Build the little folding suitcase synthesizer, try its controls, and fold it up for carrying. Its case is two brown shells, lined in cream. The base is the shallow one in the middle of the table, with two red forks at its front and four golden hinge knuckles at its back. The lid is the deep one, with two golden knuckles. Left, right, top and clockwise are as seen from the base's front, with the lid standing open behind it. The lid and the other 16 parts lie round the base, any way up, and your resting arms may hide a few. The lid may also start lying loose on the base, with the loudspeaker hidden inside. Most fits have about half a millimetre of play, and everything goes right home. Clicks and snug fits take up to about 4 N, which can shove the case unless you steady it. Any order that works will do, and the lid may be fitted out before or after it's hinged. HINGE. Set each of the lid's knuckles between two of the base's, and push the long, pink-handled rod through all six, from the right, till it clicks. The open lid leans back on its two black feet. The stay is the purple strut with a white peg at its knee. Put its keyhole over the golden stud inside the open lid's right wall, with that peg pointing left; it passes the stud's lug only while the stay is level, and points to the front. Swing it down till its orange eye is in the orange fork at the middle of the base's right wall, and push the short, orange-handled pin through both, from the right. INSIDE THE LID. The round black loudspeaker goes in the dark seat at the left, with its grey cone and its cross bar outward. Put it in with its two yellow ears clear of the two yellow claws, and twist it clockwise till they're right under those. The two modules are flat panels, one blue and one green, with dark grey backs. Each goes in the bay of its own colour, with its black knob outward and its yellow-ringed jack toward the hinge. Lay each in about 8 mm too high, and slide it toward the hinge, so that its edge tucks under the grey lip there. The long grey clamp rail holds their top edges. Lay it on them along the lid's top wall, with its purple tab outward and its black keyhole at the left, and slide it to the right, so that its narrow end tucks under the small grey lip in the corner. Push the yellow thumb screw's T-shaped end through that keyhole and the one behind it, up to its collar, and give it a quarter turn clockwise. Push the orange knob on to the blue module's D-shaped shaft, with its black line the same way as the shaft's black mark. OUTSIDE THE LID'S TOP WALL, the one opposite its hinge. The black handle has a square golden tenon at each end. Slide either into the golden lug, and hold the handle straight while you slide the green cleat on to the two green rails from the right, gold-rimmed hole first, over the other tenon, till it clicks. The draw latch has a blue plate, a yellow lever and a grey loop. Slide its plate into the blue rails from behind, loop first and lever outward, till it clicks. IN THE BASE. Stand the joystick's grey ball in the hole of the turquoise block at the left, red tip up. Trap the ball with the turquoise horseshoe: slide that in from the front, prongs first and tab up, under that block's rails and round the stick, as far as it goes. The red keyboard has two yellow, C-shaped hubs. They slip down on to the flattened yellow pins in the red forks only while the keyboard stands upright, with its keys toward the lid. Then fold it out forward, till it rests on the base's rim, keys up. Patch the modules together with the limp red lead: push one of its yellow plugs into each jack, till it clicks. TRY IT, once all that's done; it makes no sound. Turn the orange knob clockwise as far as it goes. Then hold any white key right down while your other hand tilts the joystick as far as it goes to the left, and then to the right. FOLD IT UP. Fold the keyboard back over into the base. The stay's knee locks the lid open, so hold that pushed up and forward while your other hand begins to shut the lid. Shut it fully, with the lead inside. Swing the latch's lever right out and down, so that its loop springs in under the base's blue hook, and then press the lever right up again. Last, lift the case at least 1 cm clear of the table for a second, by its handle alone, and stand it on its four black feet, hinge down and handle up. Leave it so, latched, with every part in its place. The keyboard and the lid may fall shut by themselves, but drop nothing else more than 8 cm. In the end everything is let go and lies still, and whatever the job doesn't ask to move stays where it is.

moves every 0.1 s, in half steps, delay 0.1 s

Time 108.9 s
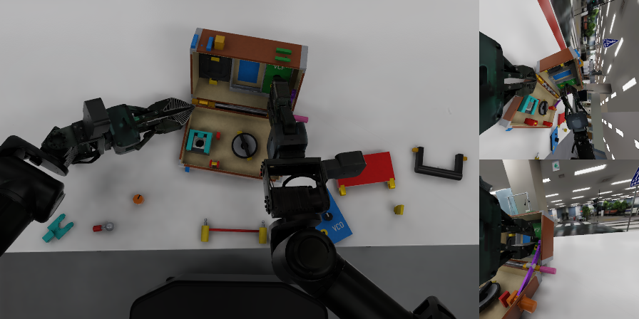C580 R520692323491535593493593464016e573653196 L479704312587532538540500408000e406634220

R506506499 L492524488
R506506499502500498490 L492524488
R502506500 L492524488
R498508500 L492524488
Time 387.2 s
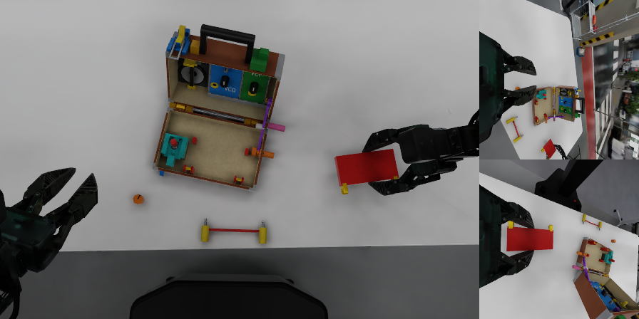C580 R565702281450586495485497599059e610589222 L443666272529568568595488472030e367574184

R469448500511490508490 L557490479496506479500
R463462503513488509490 L557490479496506479500
R455474501516482509490 L565486478496506477500
R455478499515484509490e506506491 L557488479496506479500
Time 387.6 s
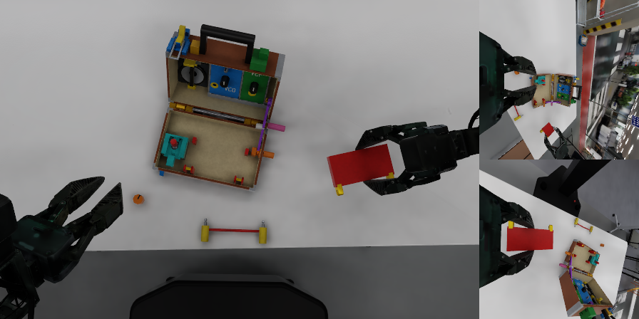C580 R558694281446584497477488597059e613586220 L454664269541564565591474468030e366577184

R455478499515484509490e506510491 L557488479496506479500
R449478500516484511490 L563488478494506476500
R455480499514486511490 L559490479494506478500
R458482498515484509490 L557488481496506481500
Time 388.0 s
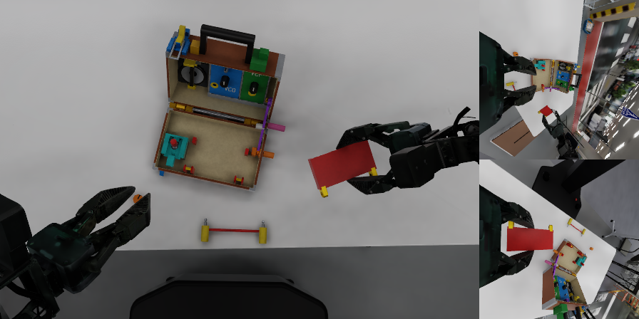C580 R548690281440580500466474590059e613587220 L467661264555557561583458465030e366584184

R451478499516482511490 L564486476496508479500
R453480499514484511490 L560486477496508479500
R451480501516482509490 L529496489498504489500
R439474500520476512490 L507502495
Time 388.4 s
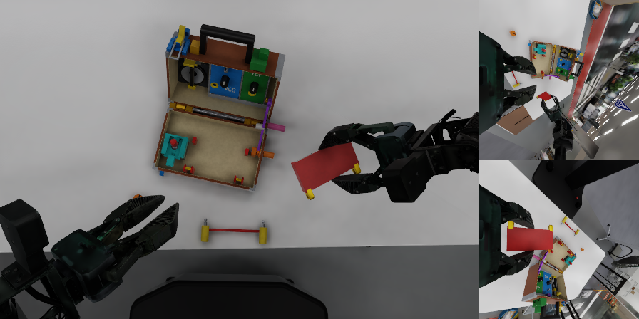C580 R539686281434575501457461582059e612587221 L477658261564551557576447462030e366590184

R431468501522474514490 L500504498
R435470501522476514490
R435472501524476515490e487516514
R435472501524476513490e485518515
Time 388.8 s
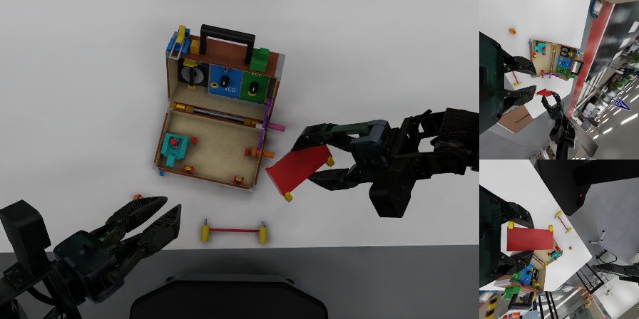C580 R526680281428569500448446567059e609588224 L477658260564551557576447462030e366591184

R432470503522478514490
R430466503522476514490
R433470501522476514490
R432470503524476515490
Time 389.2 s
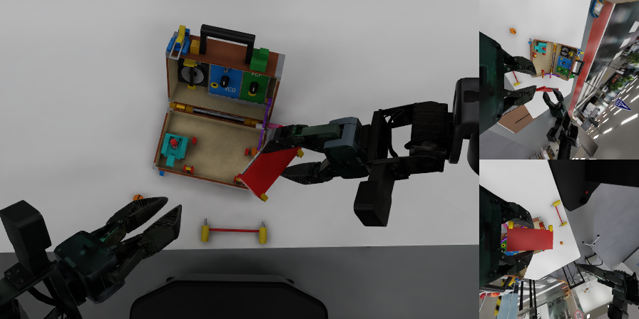C580 R512674280421562497444431547059e604591228 L477658260564551557576447462030e366591184

R461482502513486509490
R467482504511488506490
R463484503515486509490
R455480501515486509490e479516512
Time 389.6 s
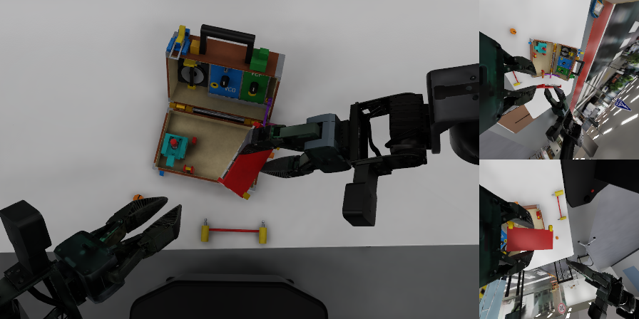C580 R502670280417556493445422529059e599592233 L477658260564551557576447462030e366591184

R477488504507492505490
R481488504505494505490
R481490504507494504490
R477488502507494505490
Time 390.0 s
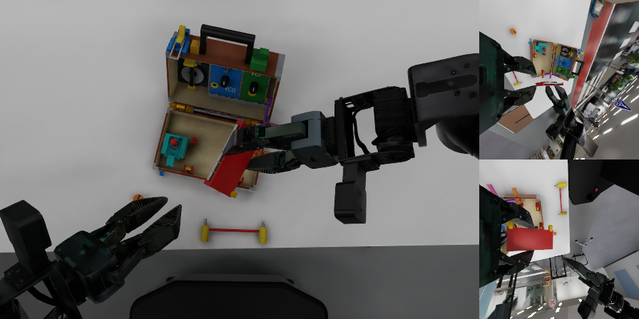C580 R497668280416554491446419522059e596594234 L477658260564551557576447462030e366591184

R482490500505494505490
R485494501505494503490
R485494503505496503490
R485492503505496503490
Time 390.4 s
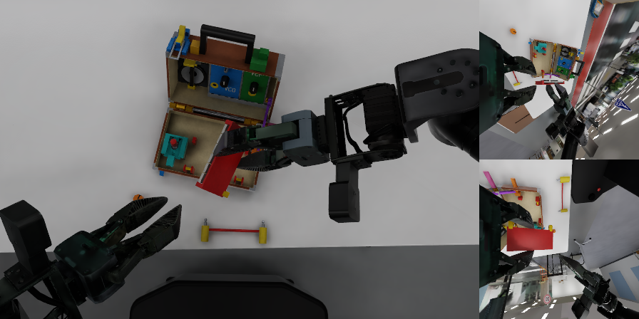C580 R494666280415552490447417516059e594594236 L477658260564551557576447462030e366591184

R485492501505496503490
R491494502
R498498502
hold
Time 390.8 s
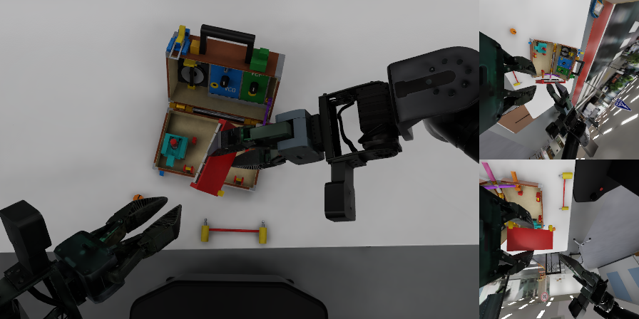C580 R492665280415551489448416513059e593595236 L477658260564551557576447462030e367593184

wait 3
L513512509
L523520517
L525514519
L518508520
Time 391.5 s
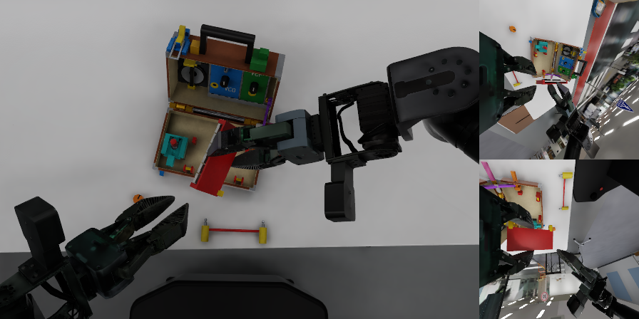C580 R492665280415551489448416513059e593595236 L481662262564552556576447462030e368600185

L515508515500498498500
L514506513
L512506511
L508502510
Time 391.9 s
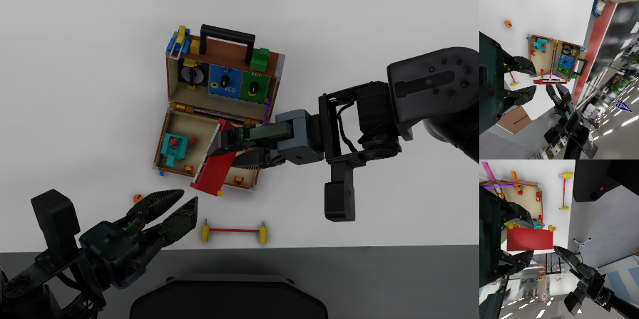C580 R492665280415551489448416513059e593595236 L483664264564552557576447463030e370608185

L506502509
L508504510
L510504510
L507502507
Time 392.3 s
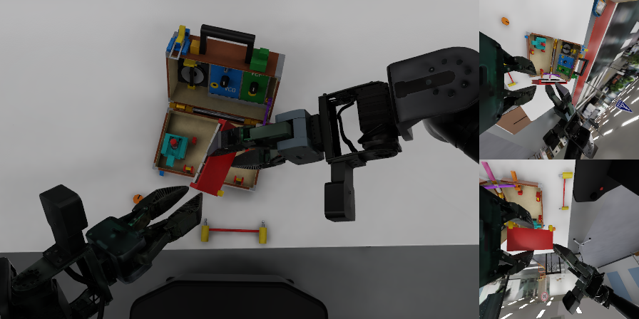C580 R492665280415551489448416513059e593595236 L485666266564552557576447463030e371611186

L503498505502500500470
L500498502502500500470
L500498502500500500479
L497500504500500500486
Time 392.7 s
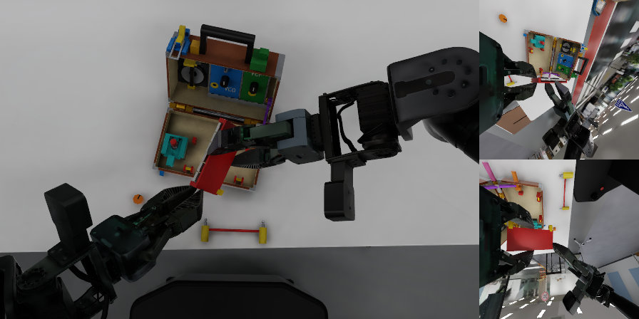C580 R492665280415551490448416513059e593595236 L486665266565551557576446462014e372613186

L497500504500500500486
L495500503500498500486
L497500504
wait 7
R498498500498498500515
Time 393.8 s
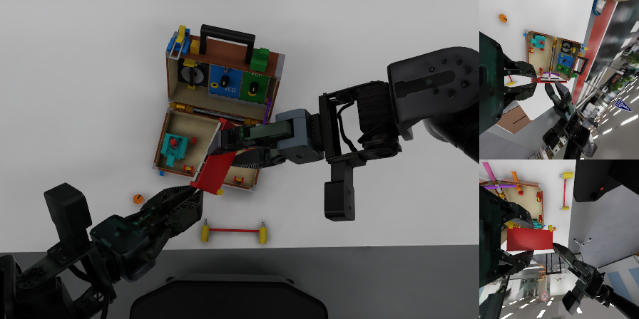C580 R492665280415551490448416513059e593595236 L486665266565551557575446462014e372613186

R498500500498498500514
R500500502500500500512 L497502504
R502502509502502500506 L502496498
R501502504 L502496498
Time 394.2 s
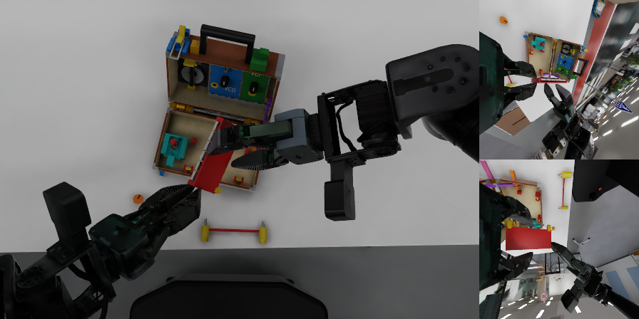C580 R492665280415551488448415513072e593595237 L485666267564551558576447463014e372613186

L503498496
L502498498
hold
R526484503
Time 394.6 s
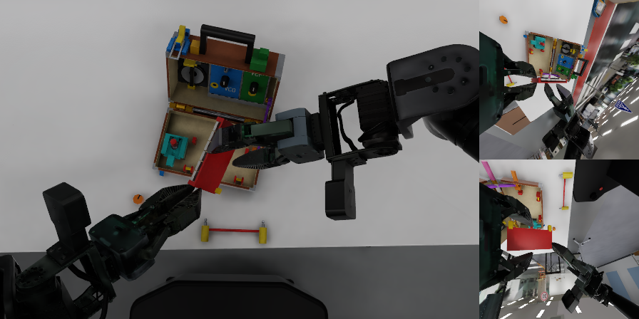C580 R492665280415551489448415513072e593594237 L485666266564551557576446463014e372613186

R552470506
R546474513
R537474507491512502500
R537470497480518506500
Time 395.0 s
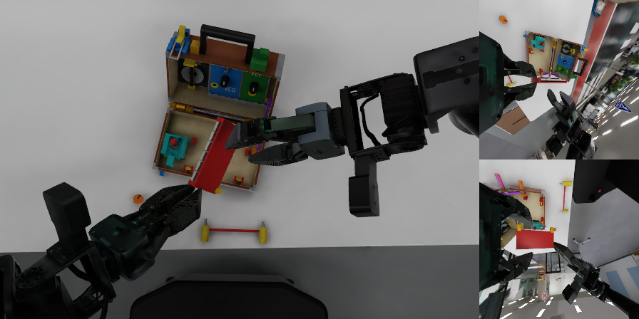C580 R499660281414550489449415515072e596592235 L485666266564551557576446463014e372613186

R534484494475522505500
R516496489473522505500
R509508485470522506500
R509514485470522506500
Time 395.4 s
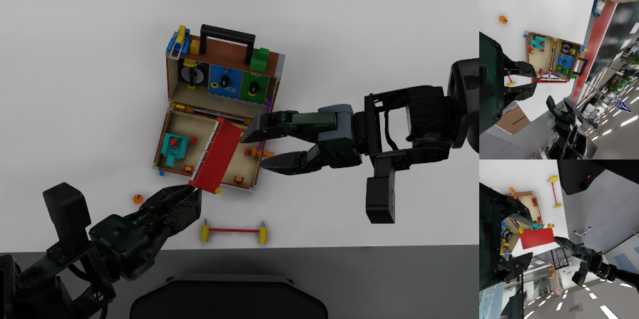C580 R503657281410544495457418538072e603592230 L485666266564551557576446463014e372613186

R511524484470522506500
R510528482470522506500e526524471
R510532482470522506500e524526470
R507528483472522509500
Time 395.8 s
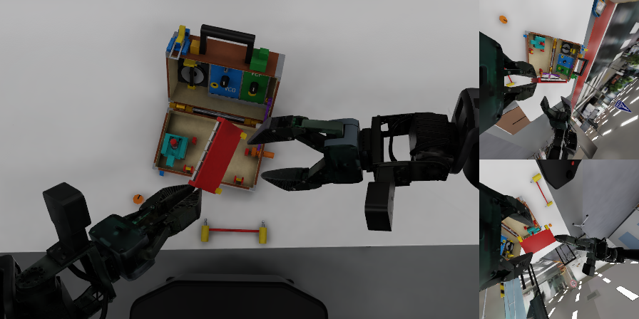C580 R505661279408539501470427561072e608595225 L485666266564551557576446463014e372613186

R509530485472522507500
R509534485470524506500
R507534483470522508500
R508534481470522508500
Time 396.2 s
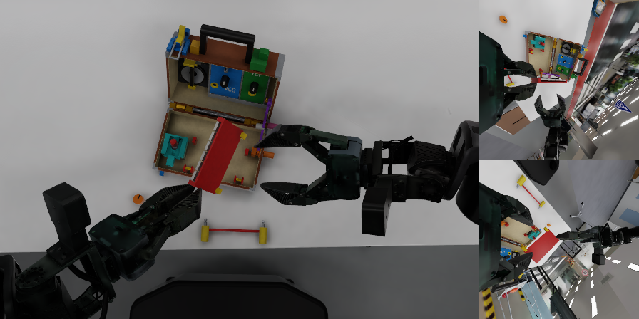C580 R507667277407535509486440578072e611598220 L485666266564551557576446463014e372613186

R509536484470522506500
R509536484470522506500
R507538483470522506500
R507540483470524506500
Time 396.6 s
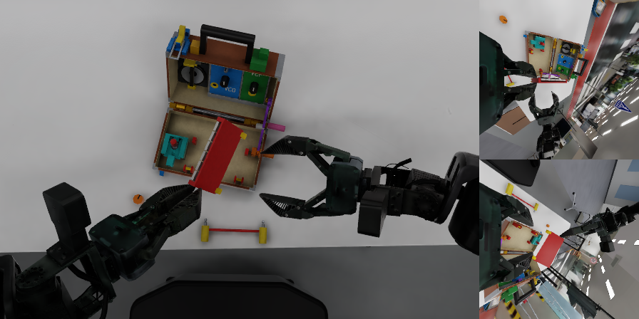C580 R509673275407533518503458591072e613601216 L485666266564551557576446463014e372613186

R507542483470524506500 L497512504507516505490
R508546481470522508500 L493526507512530511490
R509554484470522508500e502532480 L480532518513530515490
R509564484470522506500e500536482 L482524519514530513490
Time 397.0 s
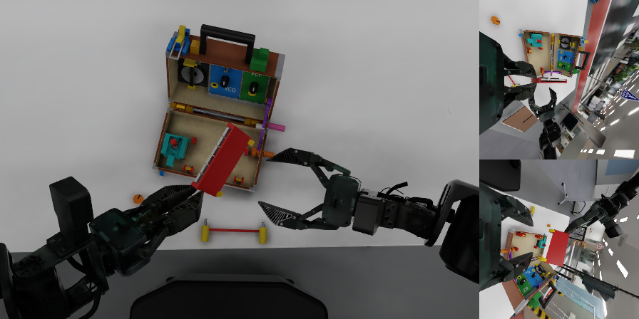C580 R510682273409532527521478595072e614605213 L486668266570551550571452449014e372612187

R509568485472522507500 L484518519514532511490
R509572487472522507500 L486516522512530511490
R504548489483514505500 L488510518507518507490
R502520492494504501500 L491508516509518508490
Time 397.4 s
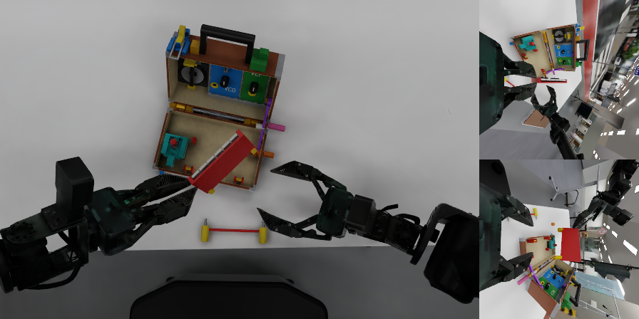C580 R512695270412534534536498593072e613611211 L483672269576552538561462430014e373612191

L491514515513528509490
L488516520512532511490
L486516522512532511490
L488512522513532509490
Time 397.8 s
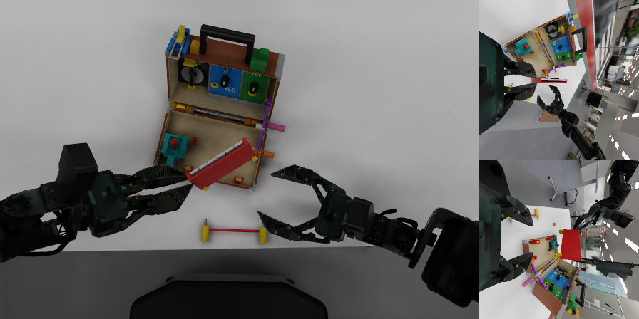C580 R512696270412534535537500593072e612613211 L481674272580555524543474414014e375614196

L488516520512532511490
L490516520512532511490
L490514520512532511490
L490514520515532509490
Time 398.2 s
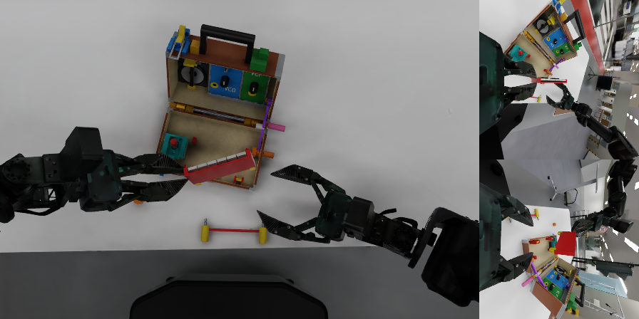C580 R512696270413534535537500593072e612612211 L479678274580560508522485404014e378617202

L492514521515532509490
L490516520512532511490
L492514521513532509490
L492516521513532509490
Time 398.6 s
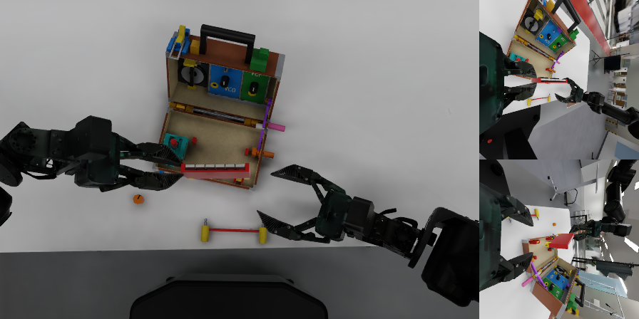C580 R512696270413534535537500593072e612612211 L477680277577564497500494400014e382619208

L490520520512532511490
L495520515507520505490
L498520510502506502490e515516507
L497522504e510516500
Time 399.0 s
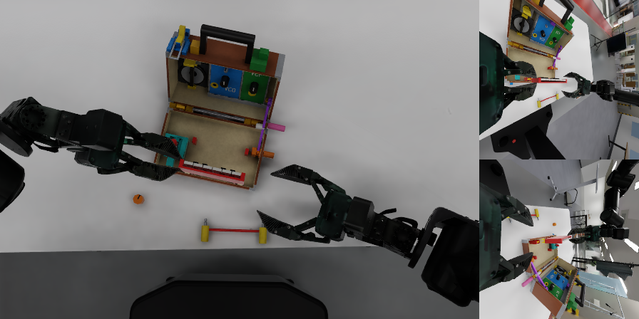C580 R512696270413534535537500593072e612612211 L475684280571569487481501402014e387621214

L502518502500500500490
L500518502
L500518500500502500490
L500520500
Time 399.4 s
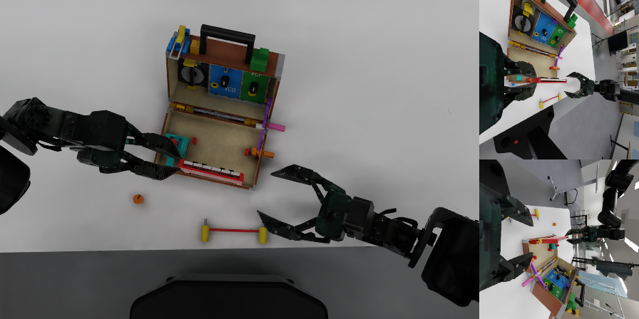C580 R512696270413534535537500593072e612612211 L475687280571569487480502402014e389623214

L500514500
L500508498
L502504498
L502504498
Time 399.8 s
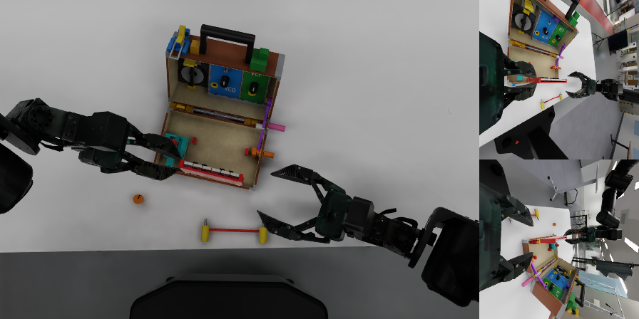C580 R512696270413534535537500593072e612612211 L475688280571569487480501402014e389623214

L500504498
L500504498
L502504498
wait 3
L500506500500496498490
L500508502501494496490
L498508500
L498504500
hold
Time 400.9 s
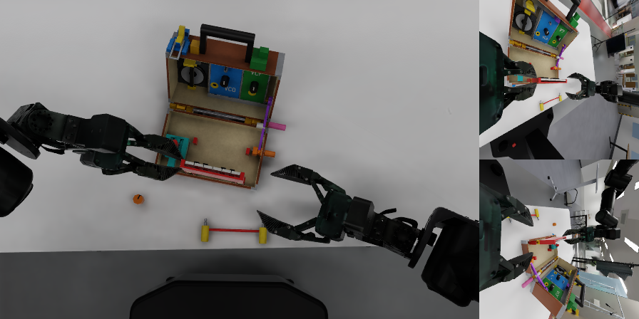C580 R512696270413534535537500593072e612612211 L476689281573568489483502402014e389624213

L496502499
L496502499
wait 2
L498502502
L500504502
L500508500
L500510500
L500510500
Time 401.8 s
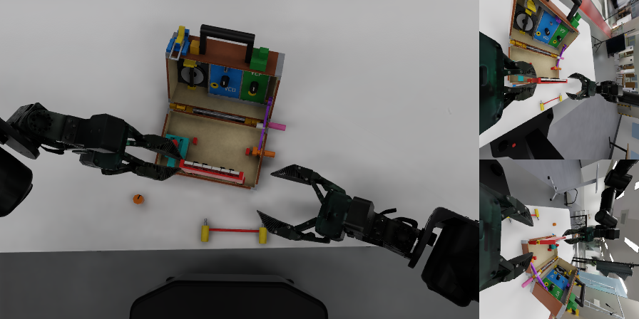C580 R512696270413534535537500593072e612612211 L475690281573568489483502401014e389624213

L502510500
L502508502
L502504502
L500500500
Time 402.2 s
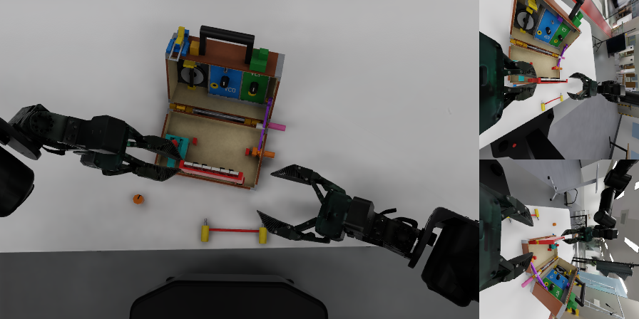C580 R512696270413534535537500593072e612612211 L475691281573568488483502402014e389624213

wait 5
L500502500
hold
hold
hold
L502506500
L502508500
L500508500
L500506500
L500506500
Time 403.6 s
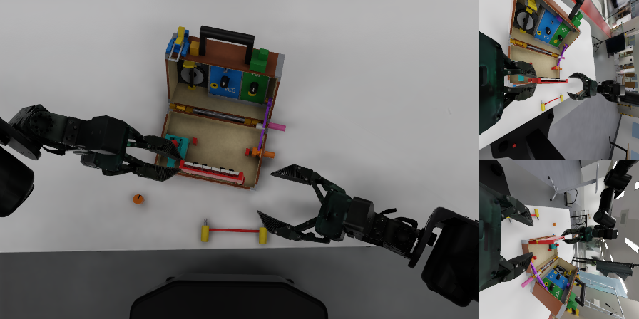C580 R512696270413534535537500593072e612612211 L475691281573568489482502402014e389624213

L500506500
L500504500
hold
L500500500
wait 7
L502498500501500504490
L504498501500500508490
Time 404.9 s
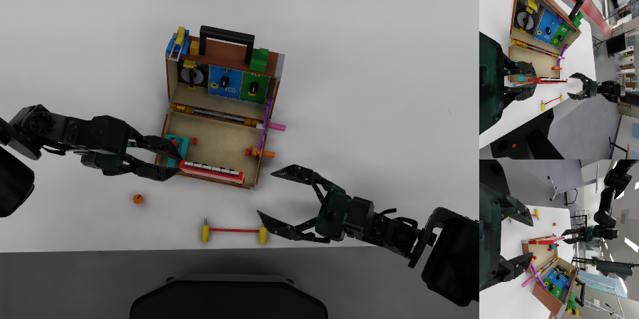C580 R512696270413534535537500593072e612612211 L475691281572568489483502401014e389624213

L502500500
L502504500
L500506500
L500508500
